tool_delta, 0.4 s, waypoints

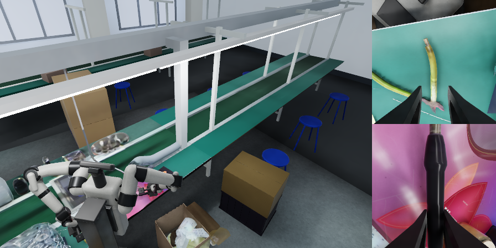R -290 1416 1157, -41 85 34, -25 -46 85, 18. L -682 1393 802, 5 100 2, -81 5 -58, 29. Camera 1439, 0 55 83, 100 0 0

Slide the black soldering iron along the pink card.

R504496513499500501482 L500500500500499501501
